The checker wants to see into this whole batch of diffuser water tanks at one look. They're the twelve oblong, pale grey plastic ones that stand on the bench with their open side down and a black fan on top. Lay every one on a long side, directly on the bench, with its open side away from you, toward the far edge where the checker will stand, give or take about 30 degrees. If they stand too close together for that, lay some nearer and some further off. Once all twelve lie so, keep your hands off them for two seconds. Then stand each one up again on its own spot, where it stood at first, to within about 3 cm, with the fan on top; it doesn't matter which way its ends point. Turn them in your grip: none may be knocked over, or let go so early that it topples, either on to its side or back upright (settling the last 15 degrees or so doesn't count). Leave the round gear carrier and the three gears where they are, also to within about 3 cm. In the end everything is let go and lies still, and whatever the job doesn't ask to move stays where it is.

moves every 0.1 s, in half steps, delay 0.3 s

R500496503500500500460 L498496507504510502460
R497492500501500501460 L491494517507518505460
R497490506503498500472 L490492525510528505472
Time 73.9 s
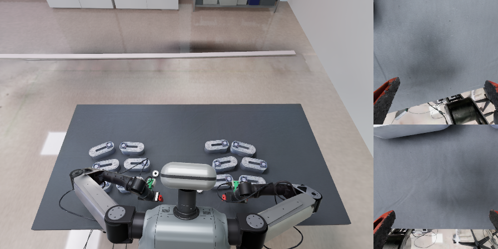C556 R564800331493599508600507496099 L455798331522598502596479484100

R495492507504498502491 L489492532513532505491
R492492515507498502500 L487494533514532506500
R492490521510496502500 L487496533514532506500
R490490525511496503500 L484498533512534508500
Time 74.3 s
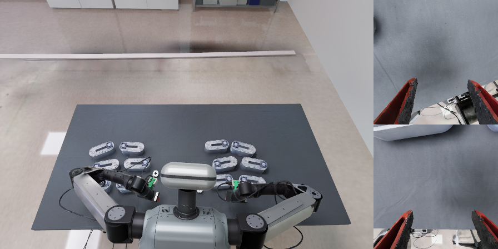C556 R564799331493599509600507496060 L455796334521598503592481466060

R489492526511496503500 L483498535512534508500
R488492525511496503500 L484498533512532508500
R488494525513496502500 L484498533512532508500
R488494525513496502500 L484498533511532509500
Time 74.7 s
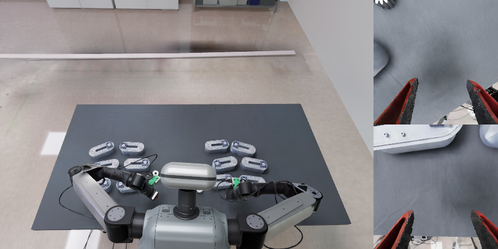C556 R564798336493599516600508497059 L453795339520598507579488440058

R486496523511496503500 L484498533511532509500
R486496523510496502500 L486498535511532509500
R488496525510496502500 L484498533511532509500
R486496526511494503500 L484498533511532509500
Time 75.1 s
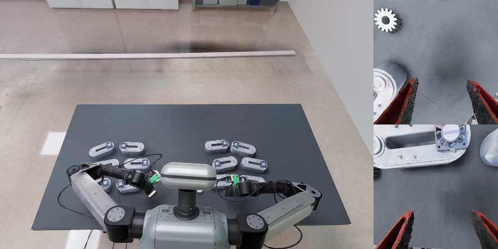C556 R562797341492597524600509500059 L451794345518598511560498420058

R489496526513496502500 L484500533511532509500
R490498525511498501500 L484500533512532510500
R489498524510496502500 L484498533511532512500
R486500523510496502500 L484498533511532512500
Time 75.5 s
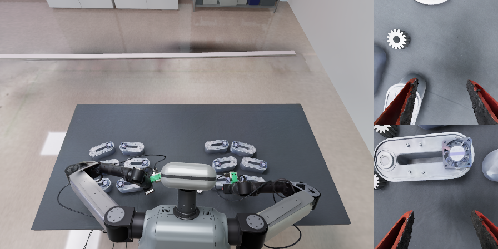C556 R560795347490594532599510503059 L450794350516598514537508407058

R489500524511496501500 L484498536511532512500
R488502522510496502500 L484500533511532512500
R486502521510496502500 L484500536511532512500
R488502522510496502500 L483500535511532512500
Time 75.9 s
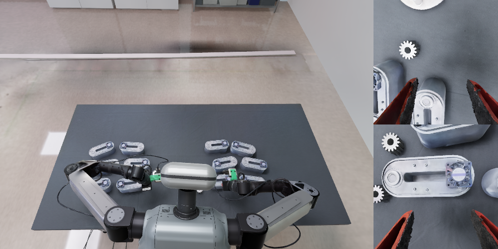C556 R559794353489591541599510506059 L448793355514597518509516402058

R486502521510496502500 L481500536509530513500
R488504522510498502500 L483500535509530513500
R486504521510496502500 L483500535509532513500
R486504521510496502500 L484500533509532513500
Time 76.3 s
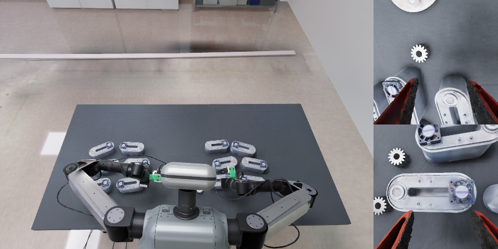C556 R558793358488587548599509509059 L446793361512597522481524405058

R489504521508496500500 L483500535509530513500
R488504522508496500500 L484500533509532513500
R485502522510498502500 L483500535508532515500
R486504521510496502500 L483500535508532515500
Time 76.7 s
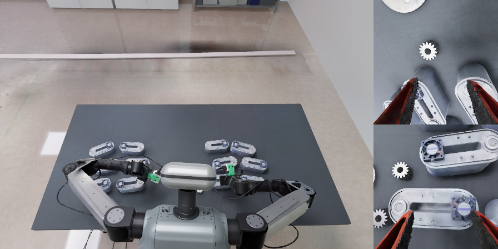C556 R556793363487582555599509511059 L445793367510596525455527415058

R486506521510496502500 L483500535509530516500
R489506521511498501500 L484500533509530516500
R488506519508498500500 L486502532508530515500
R488506508 L488502522505516509500
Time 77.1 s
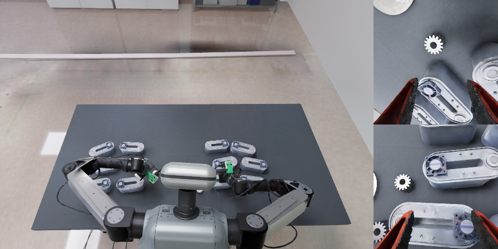C556 R555792369486577562599508513059 L443792373508595528432526432058

R488504511504496502500 L486500521505514509500
R488504514508496500500 L488500522505520512500
R492506512506498500500 L486502523505518512500
R490508507503498500500 L488502522504516510500
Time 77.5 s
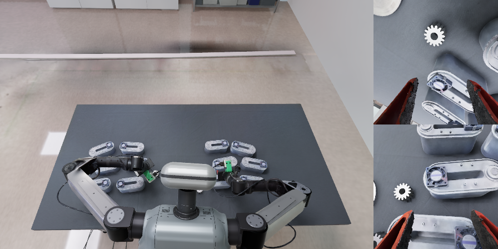C556 R554792373485573566599507515059 L442792377507595532418523448058

R491504511506498500500 L488502522504516510500
R490504509 L489502521504516510500
R490506507503498500500 L489502518504512507500
R490506507504498502500 L491502517503510506500
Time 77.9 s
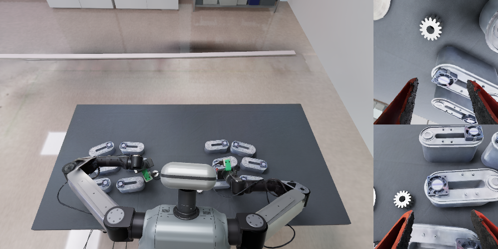C556 R553792376485569570599505516059 L440792380505594534409518462058

R490506507504498502500 L489502515503510506500
R493508504 L489500515504510507500
R493506504501498501500 L489500515504508507500
R493506504 L488502514501506507500
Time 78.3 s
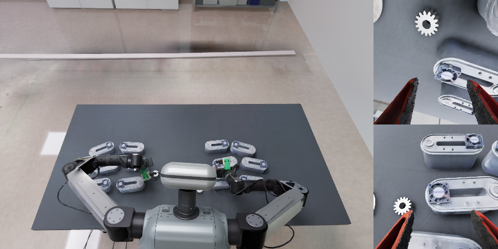C556 R552792379485566573599505516059 L440792383505593535405515474058

R493506504501498499500 L490502512501506507500
R493506501 L491502511
R493506501501498501500 L491502511501504504500
R494506503 L491502511501506504500
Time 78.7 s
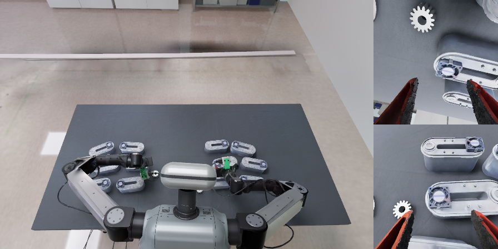C556 R552792380484565575598504517059 L439792385504593537402511482058

R494506503501498501500 L490502512503506506500
R494506503 L490502512503506506500
R494506503501498499500 L490502512503504506500
R494506503 L490502512501504504500
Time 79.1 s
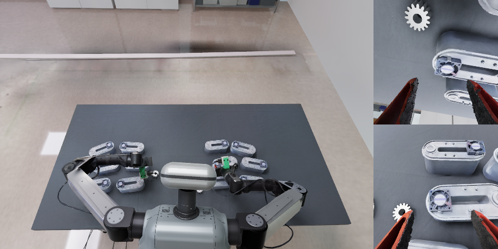C556 R551792382484563576598504518059 L439793386503593537401509487058

R491506502501500501500 L491504511501506504500
R494506503501500501500 L490502509503506506500
R494506500 L490502507
R494506497 L491502505
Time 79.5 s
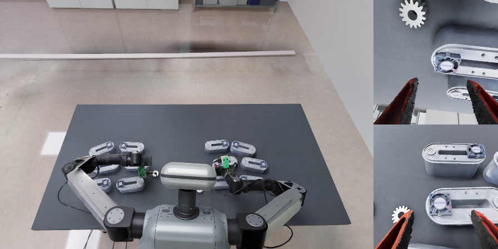C556 R551792383484562577598503518059 L438793388503592538400506494058

R494506497 L493504504
R496506496 L493502504
R496506496 L493502504
R497504497 L493502504
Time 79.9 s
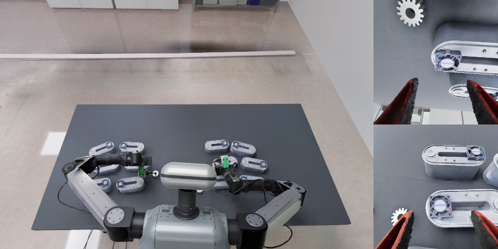C556 R551792384484561578598503518059 L438792388503592539400505497058

L494502503
L496502501
hold
hold
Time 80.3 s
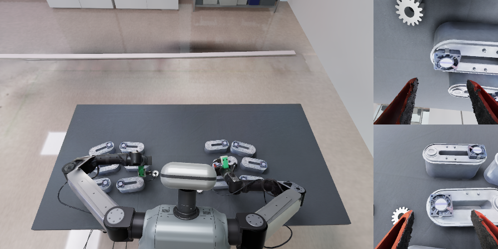C556 R550792383484561577598503518059 L438792389503592539400505496058

hold
R498510504 L499510499
R498518510 L499518499
R498522510 L497522497
R497520508 L496522496
R497518508 L499520496
R497518506 L499520496
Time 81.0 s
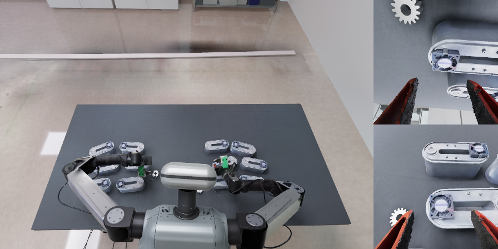C556 R550794384484561577598503518059 L437794389502592540400504495058

R497516506 L500516497
R498514504 L500514497
R498512504 L500514497
R498512504 L500514497497502500500
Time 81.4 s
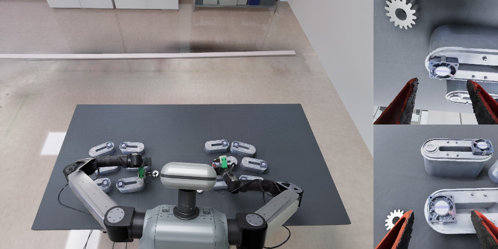C556 R550798386484562577598503518059 L436797389502592540400504495058

R500512503501498499500 L500514497
R499510501 L501510499
R500510503 L502510496
R500508503 L500508497
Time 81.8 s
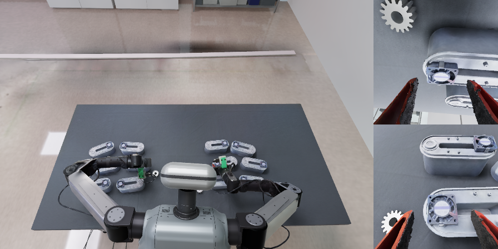C556 R550800387483561577598503519059 L436800389502592540400504496058

R499506501 L501508499
R500506500 L501508499
R500508500 L501508499
R500508500 L503510497
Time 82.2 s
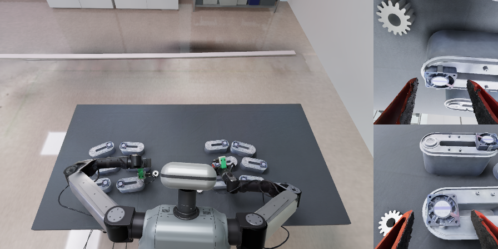C556 R550802387483561577598503519059 L436801389501592539400504495058

R499508501 L503510497
R499506501 L503510497
R499506501 L503508497
R500508500 L504508499
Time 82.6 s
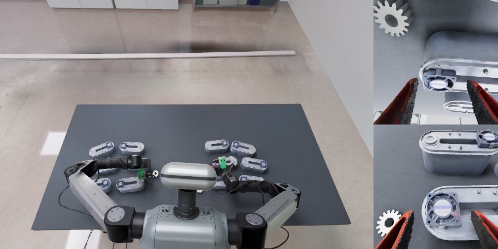C556 R550803387483561577598503519059 L435802389501592539400503495058

R500508500 L504508499
R501506501 L504508499
L503504497
L504502499
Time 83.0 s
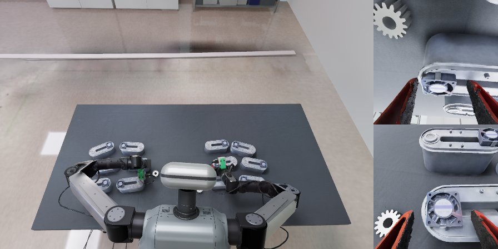C556 R549805388483561577598503519059 L435804389501592539400504495058

L504502499
L504502499
L504502499
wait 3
R500500500500500500460 L500500500500500500460
R500500500500500500460 L500500500500500500460
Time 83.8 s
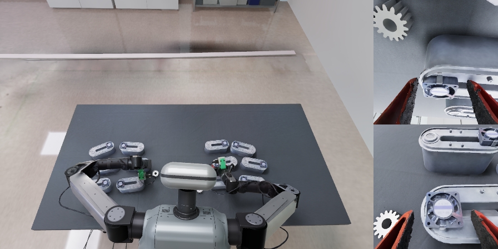C556 R549805388483561578598502519059 L436804389502592539400504495058

R499500499499500501460 L500500500500500500460
R499500499499500501463 L499500499500500500462
R499500499500500500463 L499500499500500500462
R499500499500500500463 L499500499500500500462
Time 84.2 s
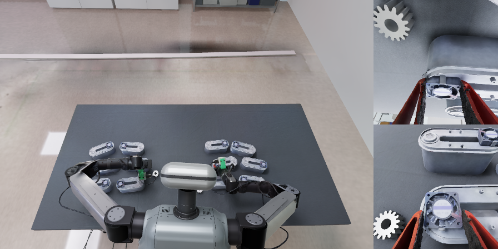C556 R550805388483561578598502519038 L436804389502592539400504496039

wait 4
R500480500 L500478500
R500458500 L501456501501496499490
R496434504502490490490 L502432509505484493490
R494414517508482479490 L501416518509474489490
R493422525513480472490 L500424521512470486490
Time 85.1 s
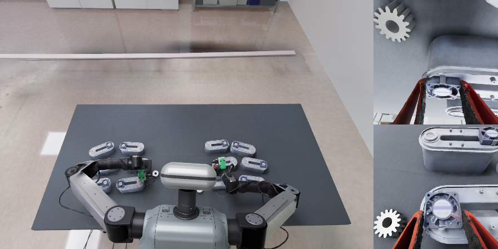C556 R549805387483562576598503519038 L437803388502592538400504496039

R492438527513478469490 L502440520511468485490
R488456522510476469490 L504458516509466483490
R481462520508474471490 L502464517512466484490
R481468520508474471490 L505472517512468484490
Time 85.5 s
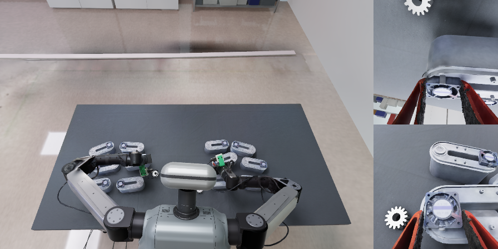C556 R548794387484564575594488531038 L437791390503590543403513478039

R481472520508474471490 L505474517511468482490
R482476519508474471490 L505478517511468482490
R482478519508474471490 L505480517511468482490
R484480520508474471490 L508484517511470479490
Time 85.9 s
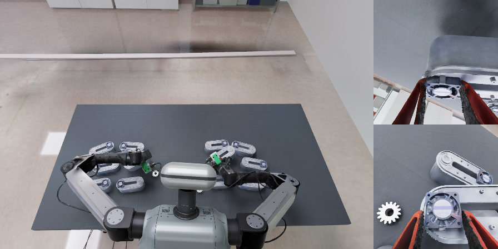C556 R545790389484566573582467547038 L437786393502588548414526456039

R485482522508474471490 L509484516511470479490
R486484521508474471490 L506488516511470479490
R485484519508476471490 L508490515511472479490
R485486519507476472490 L508494515511472479490
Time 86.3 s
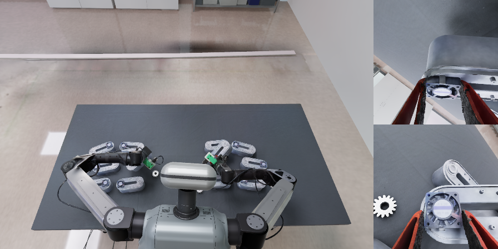C556 R542789391484568572562450561038 L437783396501584554432540439039

R482486519507474472490 L508496515509470478490
R484486520508472471490 L509498513509470478490
R485486519508474471490 L508498515509472478490
R485488519507474472490 L508500515511472476490
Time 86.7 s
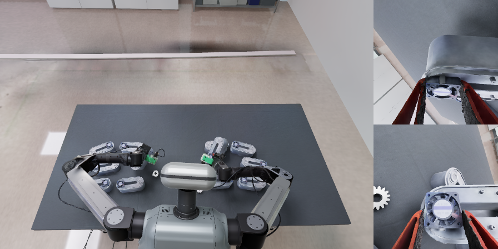C556 R539788392485569571538438569038 L438781399501579561454554430039

R484490518506474471490 L505500514510472475490
R485490519507474472490 L505502514510472475490
R482490519507472472490 L505504517510472475490
R484490518505472473490 L506506516510474475490
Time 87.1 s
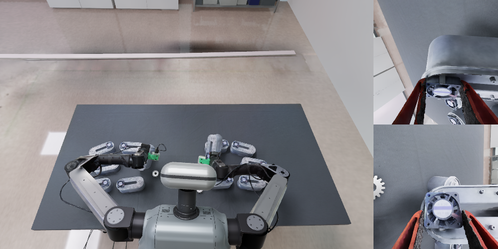C556 R537788394486571569509431572038 L439782401501575566479564426039

R485490519505474473490 L506506516510474475490
R485492519507474472490 L506506516511474474490
R485492519507472472490 L506508516510474472490
R484494518505472473490 L506510516510476472490
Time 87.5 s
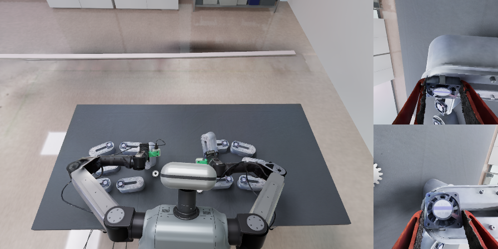C556 R534789396487573567480431570038 L440783404500571570506570429039

R485494519505472473490 L506510516510476472490
R485494519505472473490 L508512515510476472490
R484496518505472473490 L508512515510476472490
R484496518505472473490 L508514515510478469490
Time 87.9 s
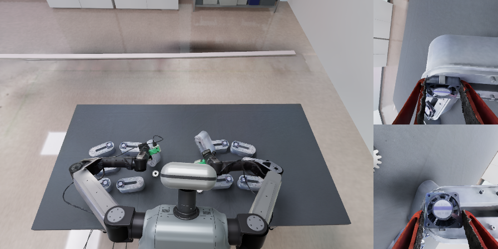C556 R531790398488574566453437562038 L440785407500566575533571438039

R484498518505472473490 L508516515510478469490
R484498518507472475490 L505516514510478469490
R484500518507472475490 L506516516510478469490
R485502516505470473490 L508518515510480469490
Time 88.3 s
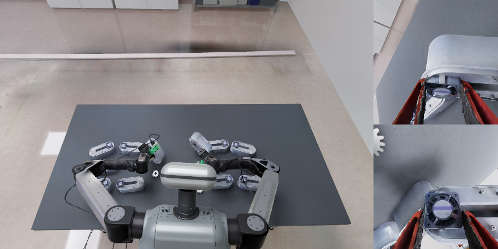C556 R528791400489576564430448549038 L441788409500561579558565450039

R485506516504470475490 L508520517510480469490
R484508515504472475490 L508522515510480469490
R484510515504472475490 L508524515511480468490
R482514513502470476490 L508526515510482469490
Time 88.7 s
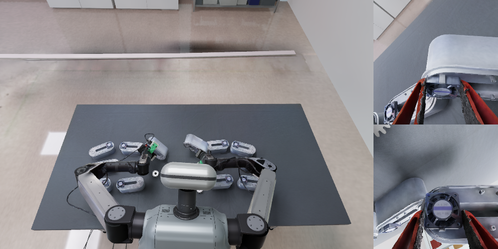C556 R526792402490576564412463530038 L442792412499556583578552465039

R484518512502472476490 L508526515508484471490
R490510509502484485490 L507514510505492482490
R490512509502486487490 L508514509506492483490
R490516509504480483490 L505516512509488478490
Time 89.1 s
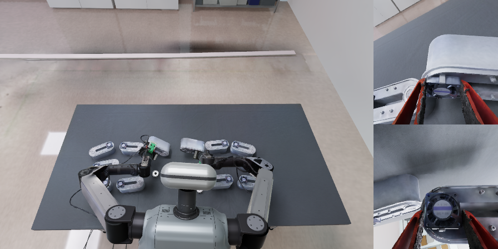C556 R523795404491578562402480510038 L443797415499550586592535481039

R492514510502484487490 L505514509506492483490
R493516507502488490490 L507516507503494486490
R494518508503488492490 L505516509505492485490
R494516508503490492490 L507514510506494486490
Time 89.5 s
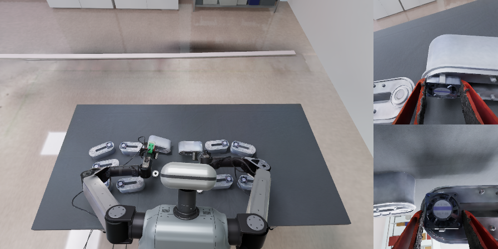C556 R521799405492579561400492497038 L443800417499546589597523489039

R497518506503494494490 L507514507505496487490
R495516507503496497490 L505514506505496487490
R497516506503496497490 L504512507503494489490
R498512504502496496490 L504510507503496492490
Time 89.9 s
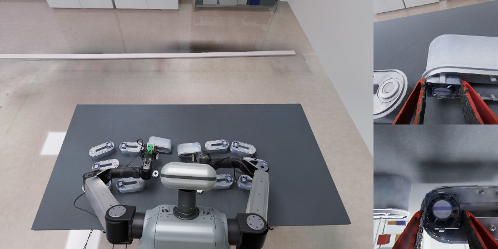C556 R520803405492579561401498489038 L444804417499544590599514494039

R500510506 L507506507503498492490
R498508507 L505506506503498492490
R498508507 L503506506503498494490
R500506506 L504506504503498494490
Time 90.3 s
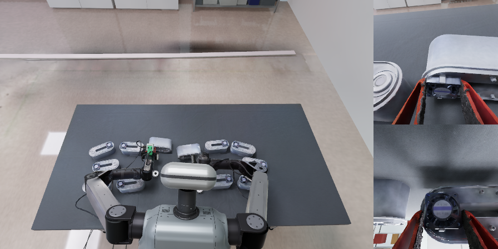C556 R520806405492579560401500487038 L444807418499543590600508497039

R500506506 L504504504
R500504506 L505504506502498496490
R501502507 L505500506
R498502507 L504500504
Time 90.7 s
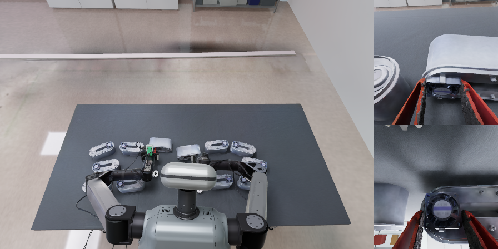C556 R520808406492579560401500487038 L444809418499542591600504499039

R501502507 L504500504503500497490
R500502506 L503502506
R500502506 L504504504502500496490
R501502507503498500490 L503504503
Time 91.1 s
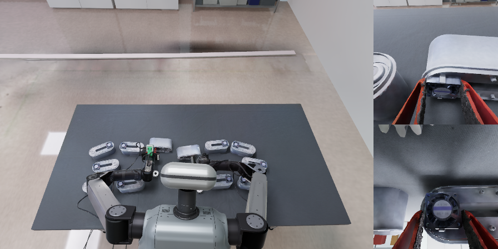C556 R520810406492579560401500487038 L444810418499542591600503500039

R501502507 L503502503
R501502507 L501502504503498497490
R504504507 L503504503
R504504507 L503506503
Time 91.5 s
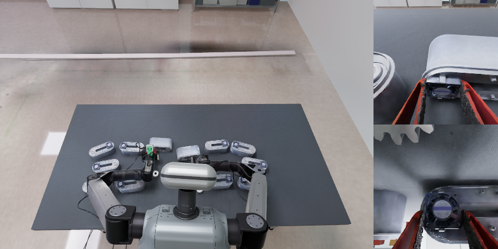C556 R519811405491579560401500486038 L444811419499541591600502500039

R501502507 L503504503
R503500506 L501504501
R501498504
R503498503
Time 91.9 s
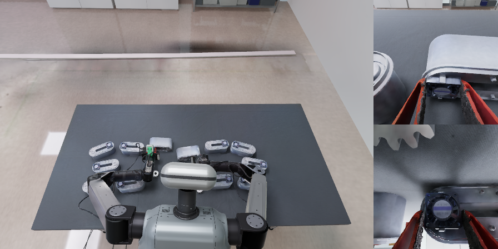C556 R519812406491579560401500486038 L444811420499539592600501501039

R503498503
R503498503
R503498503
R503498503
R503498503
R503498503
hold
R501500501501500499521 L500500500499500499520
R501500501501500499521 L500500500499500499520
R500500500500500500518 L500498500499500499518
L499496501
hold
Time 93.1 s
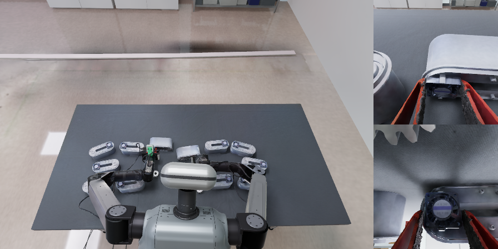C556 R519812407491578562401500485047 L445812420499540592600500501047

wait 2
R502486487 L501486489
R505472473 L501474475
R508462482 L500466479
R518458502 L490468492
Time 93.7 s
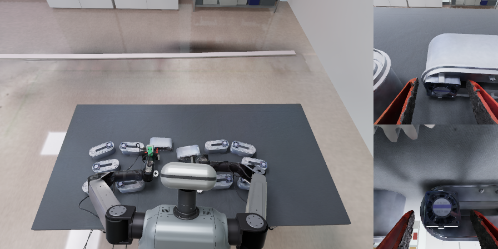C556 R519812406491578562401501485057 L445812419500540592600500501058

R536452521500502497500 L483464502
R547448528497502497500 L479462503500500503500
R544456527 L472468502497500503500
R539466524 L469474501
